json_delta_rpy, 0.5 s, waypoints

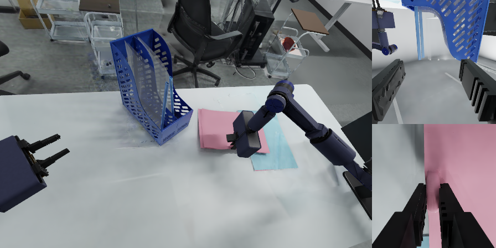R 498 -414 49, 1 0 -100, 95 -31 1, 9. L 551 157 204, 44 -90 -1, 90 44 0, 44. Base. Head -20 60. Camera 291 -22 671, 46 -30 -83, -29 -94 18

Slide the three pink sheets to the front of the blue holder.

{"right": {"position": {"x": -157.7, "y": 74.1, "z": 6.6}, "rotation": {"roll": -0.5, "pitch": -0.1, "yaw": 8.4}, "grip": 0.00}, "left": {"position": {"x": 0.1, "y": -0.4, "z": 0.0}}, "head": {"pan": 0.1, "tilt": 0.0}}
